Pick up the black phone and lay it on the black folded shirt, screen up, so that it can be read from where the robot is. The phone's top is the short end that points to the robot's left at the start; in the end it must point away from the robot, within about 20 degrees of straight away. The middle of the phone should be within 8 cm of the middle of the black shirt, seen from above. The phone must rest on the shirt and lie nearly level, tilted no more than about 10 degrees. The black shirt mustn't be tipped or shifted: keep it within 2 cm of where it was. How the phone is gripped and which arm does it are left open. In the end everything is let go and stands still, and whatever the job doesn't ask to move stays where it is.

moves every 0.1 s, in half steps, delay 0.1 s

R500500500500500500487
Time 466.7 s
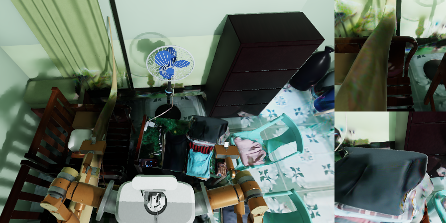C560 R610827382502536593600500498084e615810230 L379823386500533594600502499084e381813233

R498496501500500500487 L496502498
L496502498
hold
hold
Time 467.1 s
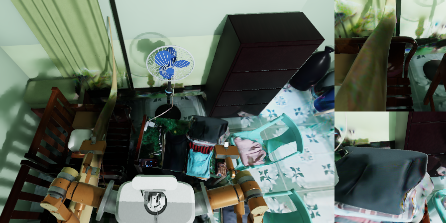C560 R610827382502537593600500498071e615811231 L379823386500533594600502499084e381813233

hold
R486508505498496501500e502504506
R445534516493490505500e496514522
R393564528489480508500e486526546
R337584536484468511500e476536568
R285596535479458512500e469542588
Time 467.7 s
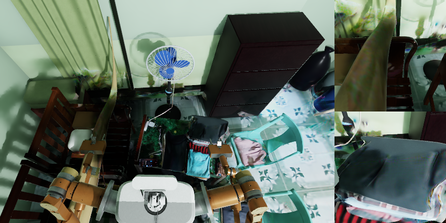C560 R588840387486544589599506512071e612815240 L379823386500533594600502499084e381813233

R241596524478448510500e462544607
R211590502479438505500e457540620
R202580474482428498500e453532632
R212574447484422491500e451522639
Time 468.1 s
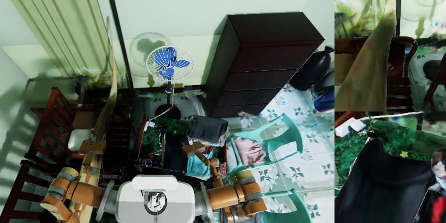C560 R528862386448557564583515554071e603822264 L379823386500533594600502499084e381813233

R243570426489422484500e446512643
R287570412492422479500e446500640
R340572414498426472500e449488636
R394572428502432467500e449478626
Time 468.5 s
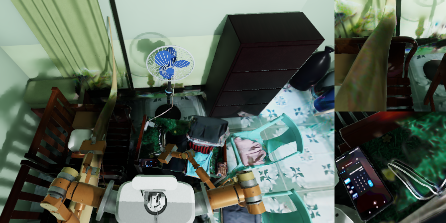C560 R481879367433571523541509591071e592823292 L379823386500533594600502499084e381813233

R437568449504440468500e453472614
R472560471504452471500e458470597
R496548491505462472500e466470577
R506532501505472479500e474476557
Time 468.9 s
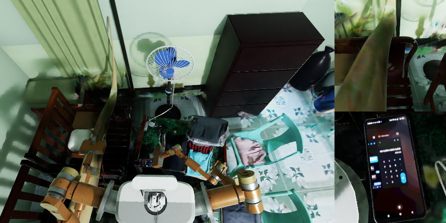C560 R473893359447585501504502600071e584819313 L379823386500533594600502499084e381813233

R505516504504486488500e486486532
R502506503502496496500e495494511
hold
hold
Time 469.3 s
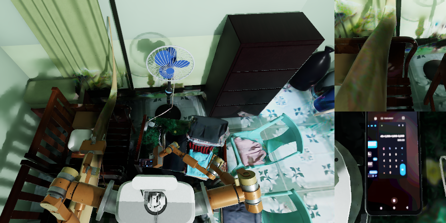C560 R474895359452588499498500600071e581816318 L379823386500533594600502499084e381813233

hold
hold
R492522503499498496512
R488542504500498493512
R485538503500498493500
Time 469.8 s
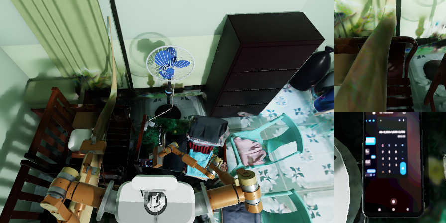C560 R473900359454589498497501600083e578815319 L379823386500533594600502499084e381813233

R490520500
R491514501
R493522500e488492511
R493520500e489492512
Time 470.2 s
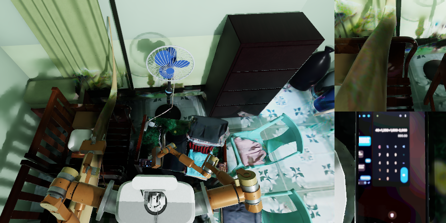C560 R471905359456590498496501600083e573814320 L379823386500533594600502499084e381813233

R494514502
R494512499
R494510499
R496510501
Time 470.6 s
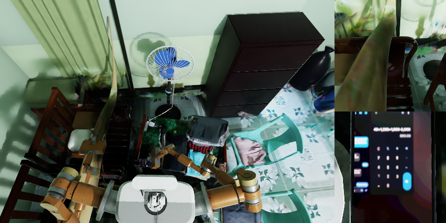C560 R470908359456590498497501600083e571813321 L379823386500533594600502499084e381813233

R496510501
R496510501
R497506500
hold
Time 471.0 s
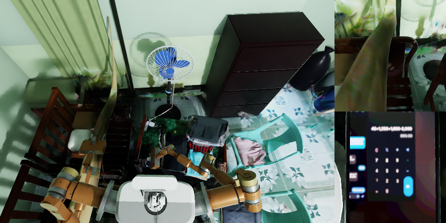C560 R470910359456590498497501600083e569812321 L379823386500533594600502499084e381813233

Re502496510
Re502496510
hold
hold
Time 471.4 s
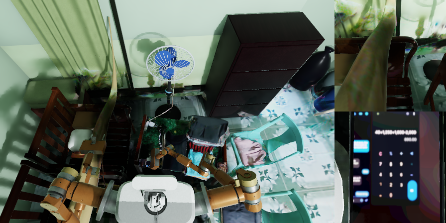C560 R469910359456590498496501600083e569812322 L379823386500533594600502499084e381813233

hold
hold
hold
hold
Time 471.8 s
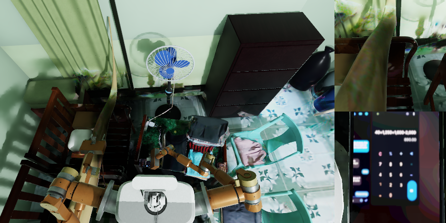C560 R469910359456590497496501600083e568812322 L379823386500533594600502499084e381813233

R497504502
R496508505
R495510503
R494510499
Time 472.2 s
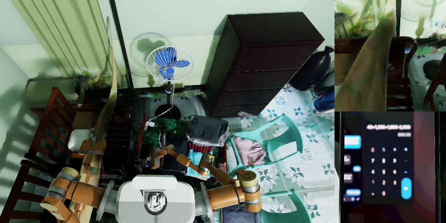C560 R469912360456590498496501600083e567811322 L379823386500533594600502499084e381813233

R496506498
R497506500
R496508501
R497508500
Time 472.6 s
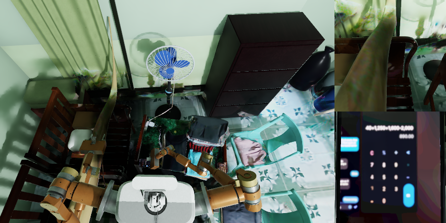C560 R468913360456590498496501600083e565811322 L379823386500533594600502499084e381813233

R497506500
hold
hold
hold
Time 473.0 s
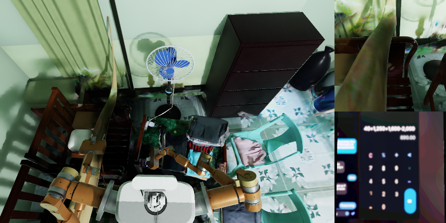C560 R468914360456590498496501600083e564810321 L379823386500533594600502499084e381813233

hold
R500500500502500499460
R500498500502500499460
R500500500500500500460
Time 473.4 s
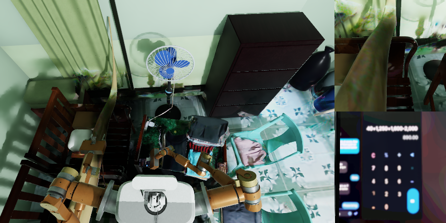C560 R468914360457590498496500600077e564810321 L379823386500533594600502499084e381813233

R500500500500500500460
R502500499500500500460
R500490500
R501480502
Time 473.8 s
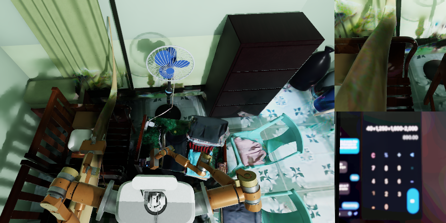C560 R468913360456590498496500600077e566810322 L379823386500533594600502499084e381813233

R507458503
R511438505
R519432509
R525432512
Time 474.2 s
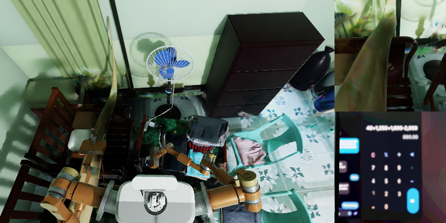C560 R469901360456590498496500600077e572812324 L379823386500533594600502499084e381813233

R516462509
R505492504e510496515
Re505496511
hold
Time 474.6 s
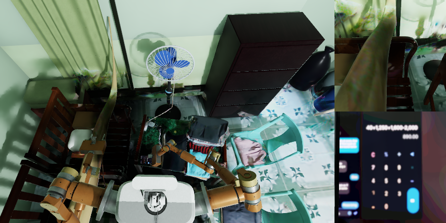C560 R472897362457590498496500600077e578812327 L379823386500533594600502499084e381813233

hold
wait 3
R513488505500508500490
R528478512500516500490
R535480515501526502490
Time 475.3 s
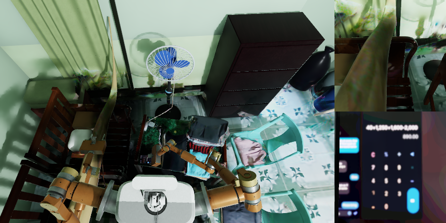C560 R474894363456590501502500600077e581813326 L379823386500533594600502499084e381813233

R536484514502536503490
R537486511502538503490
R538488512502536503490
R539490514501536502490e535514473
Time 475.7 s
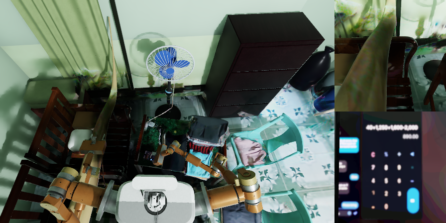C560 R483890366457589516534500594077e591817320 L379823386500533594600502499084e381813233

R541492513501536502490e529512472
R542492515502536503490
R543492516502536503490
R545496515501536502490
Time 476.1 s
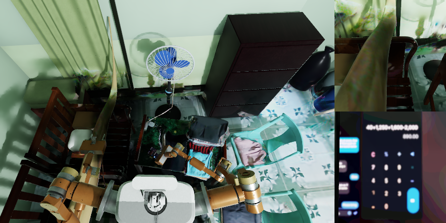C560 R491888369460588528556499583077e596819313 L379823386500533594600502499084e381813233

R544496513501538502490
R542498515502536503490
R542500515502536503490
R544502513501538502490
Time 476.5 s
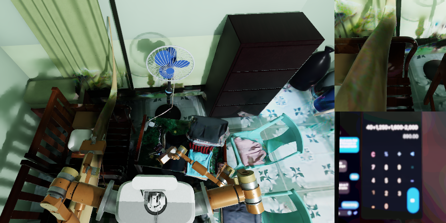C560 R501888374469586540578499562077e597822304 L379823386500533594600502499084e381813233

R544504513501536502490
R539504514502536503490
R539506514502536503490
R537508511501536502490
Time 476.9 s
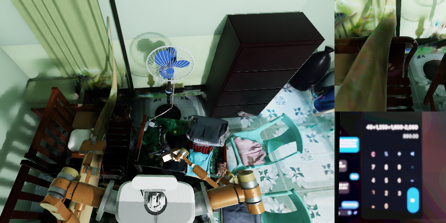C560 R510889377480585548593501538077e596824296 L379823386500533594600502499084e381813233

R535510512501538502490e485502486
R532512512501536502490e486500490
R532512512501536502490
R527518508501528502490
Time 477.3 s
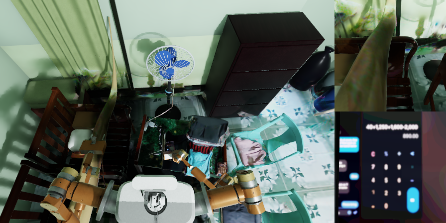C560 R518891380493585553600502509076e593824293 L379823386500533594600502499084e381813233

R521522505501516502490
R517520507501512502490e505500511
R516518506500510500490e510498518
R512512506502508499490
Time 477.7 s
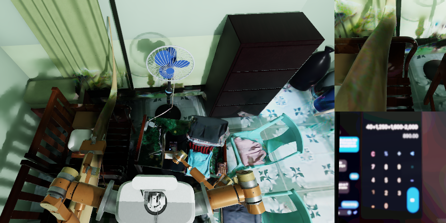C560 R521895380498585553600504499076e591824292 L379823386500533594600502499084e381813233

R508508504
R503508500
R503510500
R503510500e513498518
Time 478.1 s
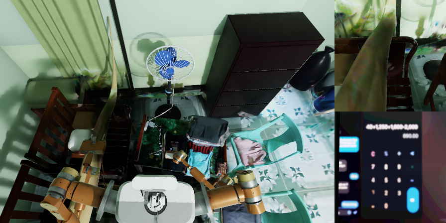C560 R523898381500584554600503497076e592824293 L379823386500533594600502499084e381813233

R503510500e512498521
R500510503
R501506502
hold
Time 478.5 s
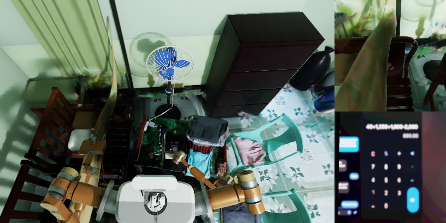C560 R523899381499584554600503497076e593824295 L379823386500533594600502499084e381813233

hold
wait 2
R500500500500502500514
R500500500500502500508
hold
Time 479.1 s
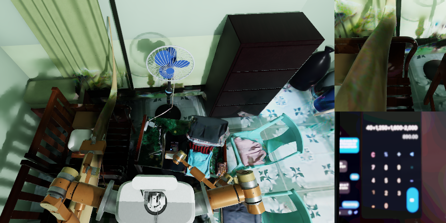C560 R523899381500584554600503496086e593824295 L379823386500533594600502499084e381813233

hold
hold
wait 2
R500488497
R501476494
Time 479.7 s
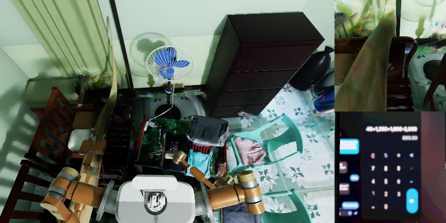C560 R523898381500584554600503496084e593824294 L379823386500533594600502499084e381813233

R500448486
R500422478
R497406478e517500500
R500402476e515500507
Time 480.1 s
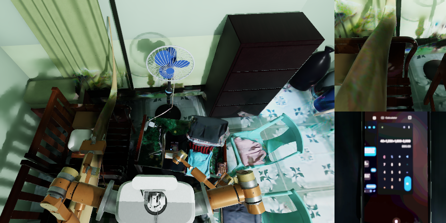C560 R522883377500584554600503496084e594824293 L379823386500533594600502499084e381813233

R500444486
R498488497
hold
hold
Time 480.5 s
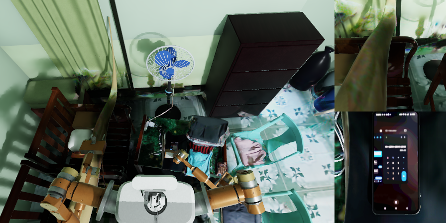C560 R522875376499584555600504496084e595824294 L379823386500533594600502499084e381813233

hold
hold
hold
hold
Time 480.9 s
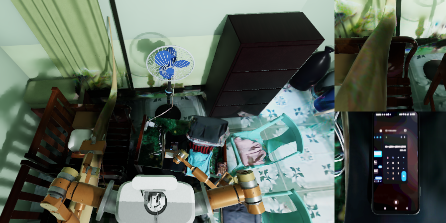C560 R522875376499584555600504496084e595824294 L379823386500533594600502499084e381813233

hold
hold
hold
hold
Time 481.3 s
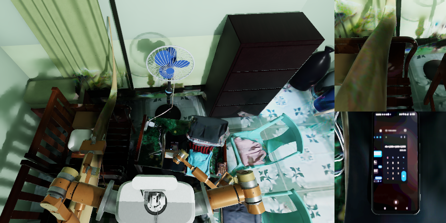C560 R522875376499584555600504496084e595824294 L379823386500533594600502499084e381813233

hold
hold
hold
hold
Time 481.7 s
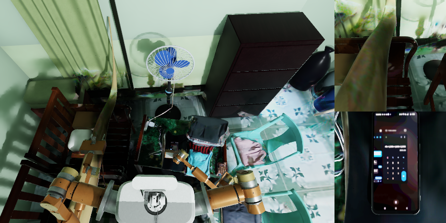C560 R522875376499584555600504496084e595824294 L379823386500533594600502499084e381813233

done
